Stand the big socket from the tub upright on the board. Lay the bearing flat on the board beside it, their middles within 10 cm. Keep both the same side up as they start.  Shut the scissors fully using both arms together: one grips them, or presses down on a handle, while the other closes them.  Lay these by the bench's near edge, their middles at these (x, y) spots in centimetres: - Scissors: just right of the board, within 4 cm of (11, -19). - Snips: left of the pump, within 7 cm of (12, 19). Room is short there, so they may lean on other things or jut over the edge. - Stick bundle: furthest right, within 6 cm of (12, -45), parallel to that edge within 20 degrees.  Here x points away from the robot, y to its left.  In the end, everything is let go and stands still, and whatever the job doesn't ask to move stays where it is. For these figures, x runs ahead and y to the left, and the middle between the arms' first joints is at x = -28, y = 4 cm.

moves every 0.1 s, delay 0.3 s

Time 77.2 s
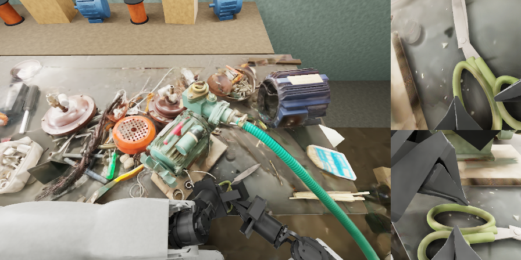C560 R521631266429535561565499576000e599568141 L515634274539578549538535414000e388573240

R502506499 L499501499
R503506499
R503506499
R502505499
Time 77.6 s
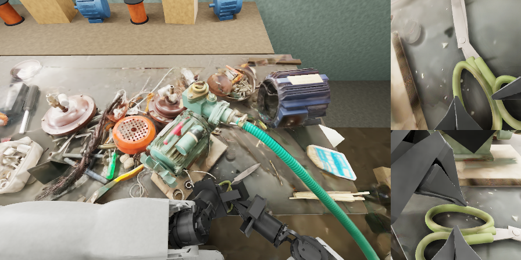C560 R521631266429535561565499576000e599568141 L515634274539578549538535414000e388573241

R502505499
R502505499
R502505500
R502505500
R502505499
R502505499
R502505499
R502505499
R501500500499501500500
R500495500500501501500
R501490500501501502500
R501485499502500502500
R507482494501500502514
R512481490500501501507
R519485482499502499511 L499498500504496500500
R513491481499501499505 L500498500504496500500
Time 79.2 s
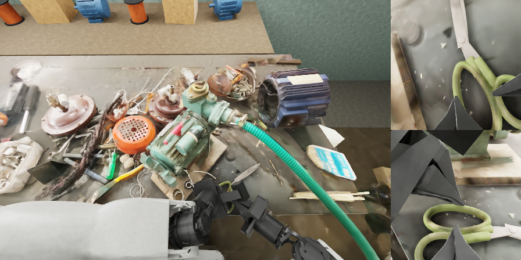C560 R522630266431535563567499574001e600566140 L516634273539578549538535414000e388573240

R515491474499501500505 L501495500505495500500e504509491
R523487465498503499515 L501492501504493499514e504510489
R533483455498506499515 L502489501503491497506
R534487450496505498517e518443466 L505487498501490495507
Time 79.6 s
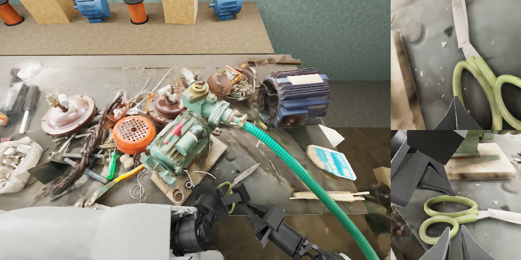C560 R531626260434538565570499572012e606556135 L516634272536577553541538417000e389576237

R534486448496506498510e498457446 L507486497500489493500
R530486452497505499509e470483427 L510485496499488492511
R526486457497505499500e448503417 L511485496498487491510
R519491464497504500500e446511426 L511484497498487491512
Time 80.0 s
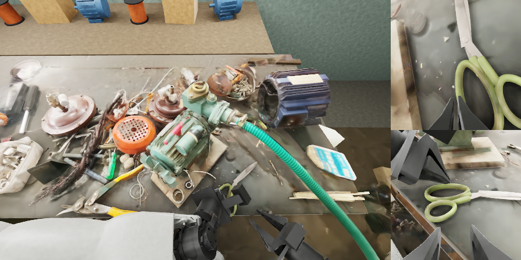C560 R538624252438541567573498569033e608548128 L515633270532577556552535422005e391581232

R513494472497503500500e450514441 L509484500498486492508
R509494481499503500500e457515457 L506487502499486493510
R505494491e465515470 L504492500498484493507e530534430
R498494496e473514482 L503494500498485493506e530528435
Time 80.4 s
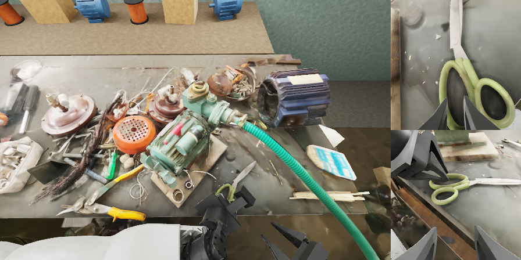C560 R544622242441544567575499567039e599548113 L519632265531578554567522429020e396590219

R496493501 L502495500498486494500e528523443
R497492504 L499494504500489496500e520514461
R498492504e495505499 L498494506501493498500e511507480
R497493503e495504499 L496493509503497500500
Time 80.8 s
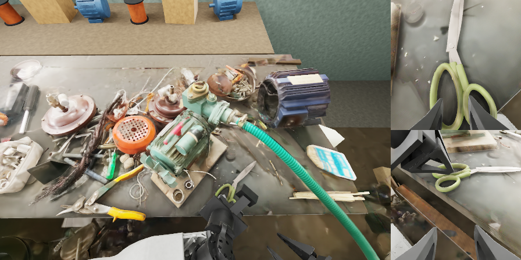C560 R546622239443545569577500564039e588552104 L522630263530579554576514437028e402598204

R498495502 L494490516505497501500
R499498500 L492489518505497501500
L493489517504497501500
L495492512503498501500
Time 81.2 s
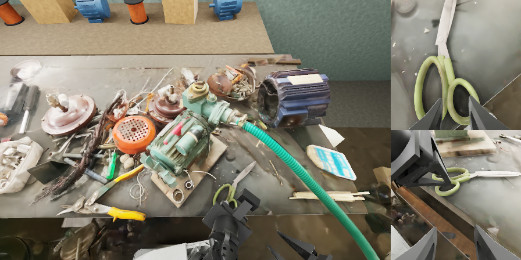C560 R546621240442544569576499565039e587553103 L523631259531580552578510438028e406600196

L498496506
L499498502
hold
hold
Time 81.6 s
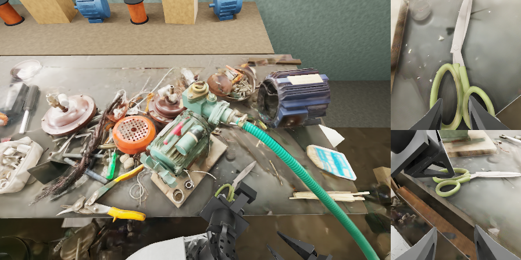C560 R546621240442544569576499565039e587553103 L521630264528578555580513441028e406600196

L503501497498498498514
L506503493495497497514
L510505489493497496523
L513507485492497496517
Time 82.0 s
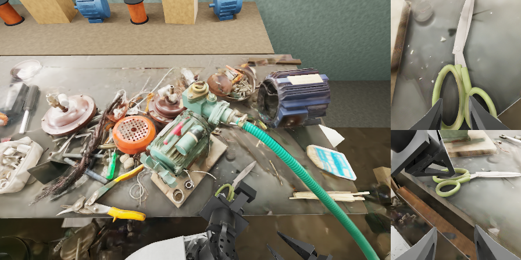C560 R546621240442544569576499565039e587553103 L521629264528578555580513441031e406600196

L510510488493498497516
L508513490494499497508
L503513495497499499505
L500513499e502501493
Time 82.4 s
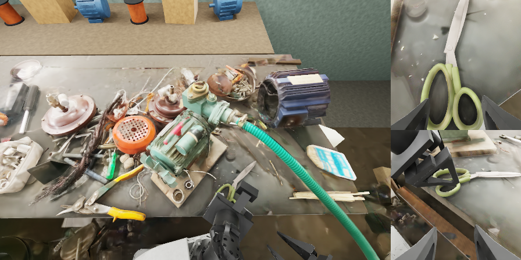C560 R546621240442544569576499565039e587553103 L525631261529581550583504445059e410602191

L499508500500500500495e503501492
L499504499499500499495
L500502498499500499491
L500501500499500500491
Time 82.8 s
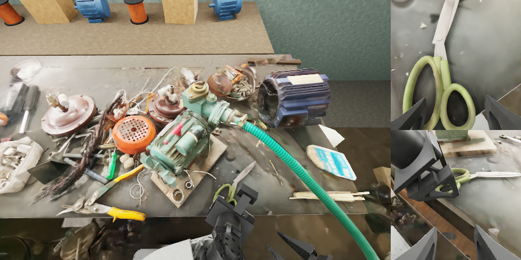C560 R546621240442544569576499565039e587553103 L525635260530582549583503445062e412602188

L500500500500500500491
L500500500500500500491
L500500500500500500493
hold
